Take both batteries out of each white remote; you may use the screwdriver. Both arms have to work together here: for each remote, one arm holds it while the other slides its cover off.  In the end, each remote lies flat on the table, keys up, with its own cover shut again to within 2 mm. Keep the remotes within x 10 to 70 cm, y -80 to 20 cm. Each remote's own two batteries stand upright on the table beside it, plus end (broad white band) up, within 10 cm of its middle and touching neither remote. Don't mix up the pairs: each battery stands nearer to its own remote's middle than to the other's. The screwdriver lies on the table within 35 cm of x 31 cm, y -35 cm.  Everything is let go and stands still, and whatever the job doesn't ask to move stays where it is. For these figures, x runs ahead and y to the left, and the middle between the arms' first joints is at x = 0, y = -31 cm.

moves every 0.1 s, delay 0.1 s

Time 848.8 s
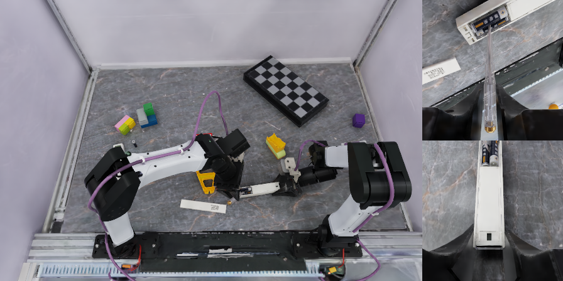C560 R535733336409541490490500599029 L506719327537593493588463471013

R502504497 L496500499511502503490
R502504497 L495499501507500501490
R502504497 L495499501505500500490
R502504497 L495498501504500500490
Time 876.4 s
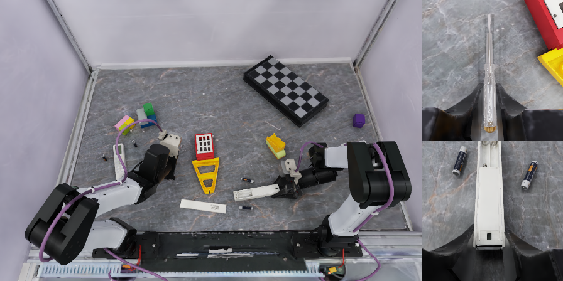C560 R535733334409539489489502599029 L453731365524565573593506465013

R503503504501500497490 L511502506503504494490
R503503504501500497490 L511501506503504494490
R503503504501500497490 L511501505503504494490
R503503504501500497490 L510501504503504495490
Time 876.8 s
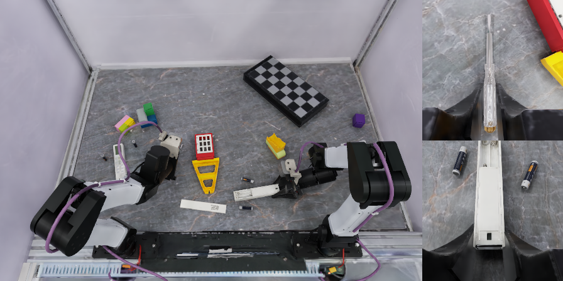C560 R535733334409539489489502599029 L453733366524563574594505466013

R503503504501500497490 L511499503502504495490
R503503504501500497490 L510500502501504496490
R503503504501500497490 L509500500500504496490
R503503504501500497490 L509500500500504496490
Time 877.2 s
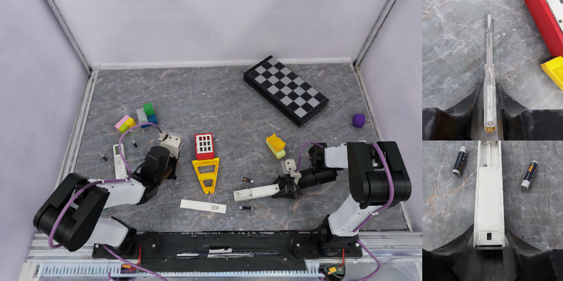C560 R535733334409539489489502599029 L453733367524562575594505466013

R502503504501500497490 L509500499500505496490
R502503504501500497490 L508500499500505497490
R503503504501500497490 L508500498500504497490
R503503505501500497490 L507500498499504498490
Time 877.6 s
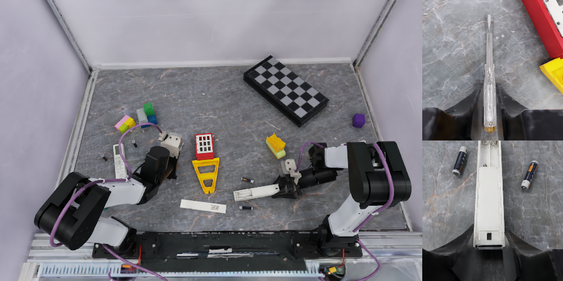C560 R535733334409539489489502599029 L454733367525561575594504465013

R503503505501500497490 L505500498499503498490
R503503504501500497490 L504500499
R503503505501500497490
R503503505501500497490
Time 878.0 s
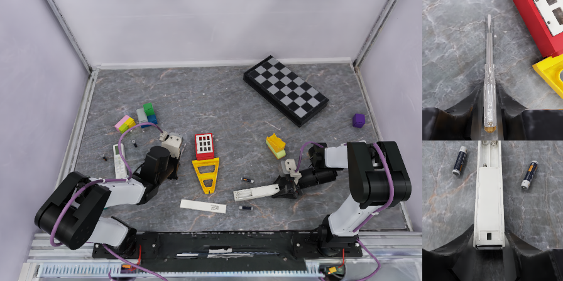C560 R535733334409539489489502599029 L456734367529561574593501462013

R503503505501500497490
R503503505501500497490
R503503505501500497490 L499499501500500501517
R503503505501500497490 L499500500500500501518
R503503504501500497490 L499500501500500500516
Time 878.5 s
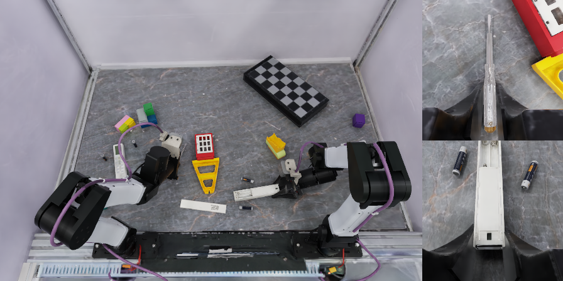C560 R535733334409539489489502599029 L456734367529561574593501462021

R503503504501500497490
R503503504501500497490
R503503504501500497490
R502503504501500497490
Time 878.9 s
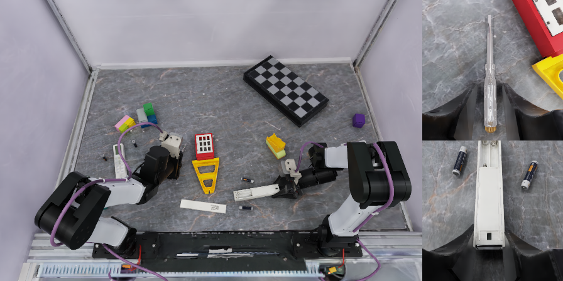C560 R535733334409539489489502599029 L456734367530561574593501462029

R502503504501500497490 L501488495500507502500
R503503504501500497490 L503477490499515503500
R503503505501500497490 L504474484499522504500
R503503505501500497490 L508473483499526504500
R503503505501500497490 L510483476498529505505
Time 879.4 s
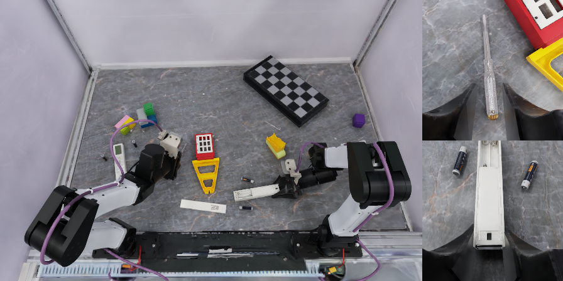C560 R535733334409539489489502599029 L455728365536562570588502453029

R503503505501500497490 L511491468496530506505
R503503505501500497490 L512493465497531505505
R503503505501500497490 L513491465498531504500
R503503505501500497490 L513491468498531503500
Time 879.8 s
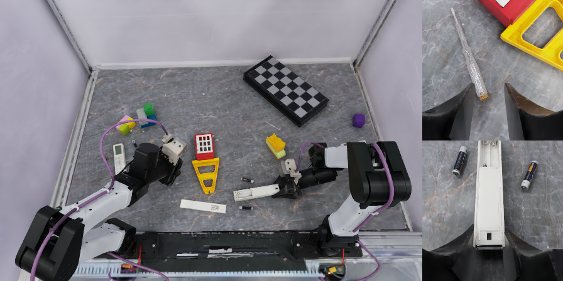C560 R535733334409539489489502599029 L458726357549566556573504431034

R503503505501500497490 L512491470498531503500
R503503504501500497490 L511492472499530503505
R503503505501500497490 L510491472499531503505
R503503504501500497490 L510491471499531502505
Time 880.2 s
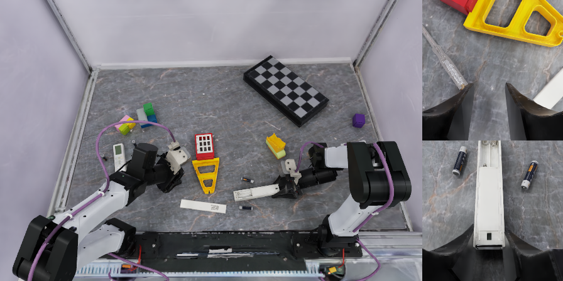C560 R535733334409539489489502599029 L460725349559571539552504415037

R503503504501500497490 L510490471499531502500
R503503504501500497490 L510491470499531501500
R503503504501500497490 L510493469498531502500
R503503504501500497490 L510494470498530501505
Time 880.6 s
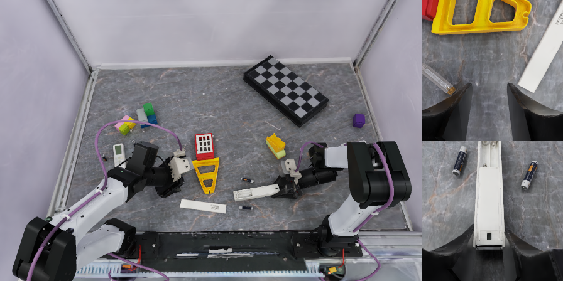C560 R535733334409539489489502599029 L462724342564573522528504404040

R503503504501500497490 L509495471497527501505
R502503504501500497490 L509494473497524500500
R502503504501500497490 L508494479498518500500
R503503504501500497490 L507494482498515499500
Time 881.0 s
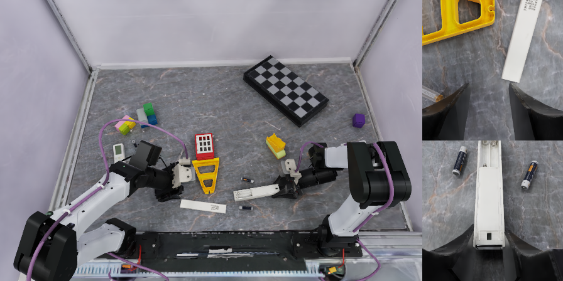C560 R535733334409539489489502599029 L464724336565576506507502400045

R503503505501500497490 L507494484498514499500
R503503505501500497490 L507494484498514499500
R503503504501500497490 L508493484498515499500
R503503505501500497490 L508493483498515498500
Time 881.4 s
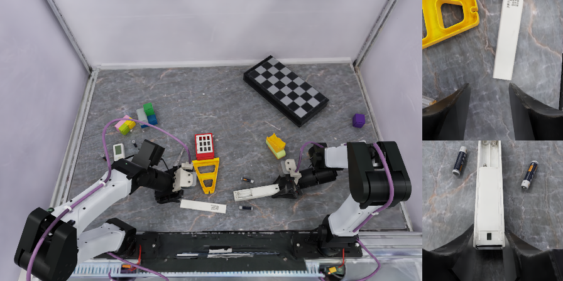C560 R535733334409539489489502599029 L465723333563577498496501400045

R503503505501500497490 L507494485498512498500
R503503504501500497490 L506494488498508498500
R503503505501500497490 L506494491498506497500
R503503505501500497490 L506494493498505497500
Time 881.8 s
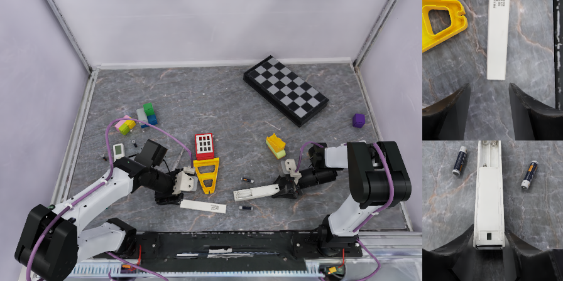C560 R535733334409539489489502599029 L465723331562578493488501401045

R503503504501500497490 L506494494499504497500
R503503505501500497490 L506494494499504497500
R503503504501500497490 L505494494499503497500
R503503504501500497490 L504495496499502498500
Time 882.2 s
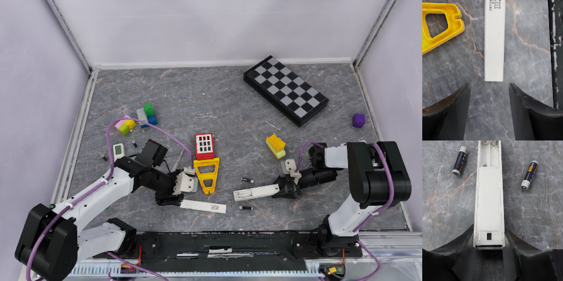C560 R535733334409539489489502599029 L466723330563577491486500401045

R503503504501500497490 L502497498
R503503504501500497490 L501498499
R503503504501500497490
R502503504501500497490
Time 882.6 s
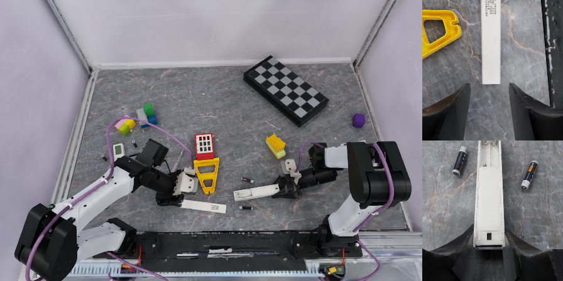C560 R535733334409539489489502599029 L467722329564576489484499401045

R502503504501500497490
R503503504501500497490
R503503505501500497490
R503503505501500497490
R503503504501500497490 L500509500
R503503505501500497490 L501517500500501500500
R503503505501500497490 L501517500
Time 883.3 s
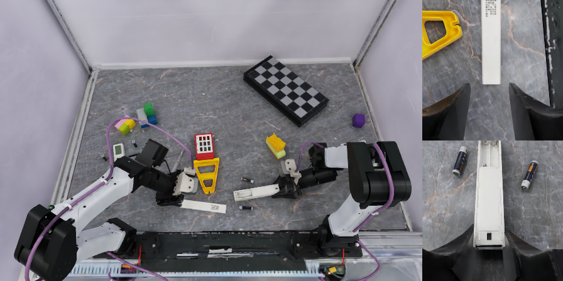C560 R535733334409539489489502599029 L467722329564576490484500401045

R503503504501500497490 L500523498
R503503505501500497490 L501523498
R503503505501500497490 L501523498
R503503504501500497490 L500519498
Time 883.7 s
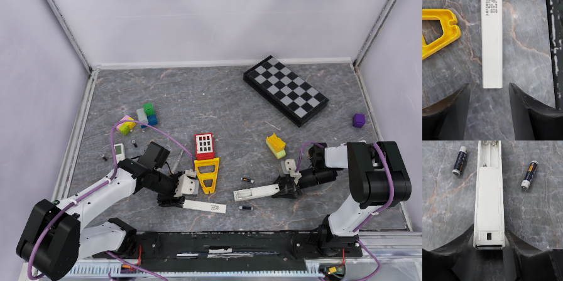C560 R535733334409539489489502599029 L467726329564576489483500401045

R503503504501500497490 L500516499500501500500
R503503504501500497490 L500515499
R503503504501500497490 L500517498
R503503504501500497490 L499518496
